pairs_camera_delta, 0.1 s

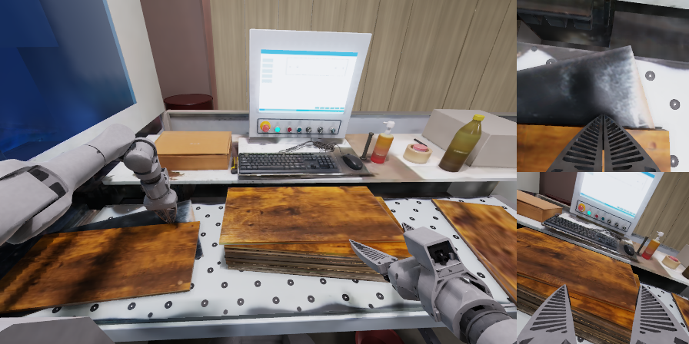R 291 155 503, 2 -16 99, 94 -34 -7, 119. L -342 191 817, -4 72 69, 98 -9 15, 0. Base. Camera 615, 0 -85 -52

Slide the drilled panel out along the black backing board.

R: position x=+0 y=+0 z=+0 rotation rx=-0.1 ry=+0.0 rz=+0.0 grip=-1 | L: position x=+0 y=+0 z=+0 | base forward=-8 left=-5 turn_left=+0.0
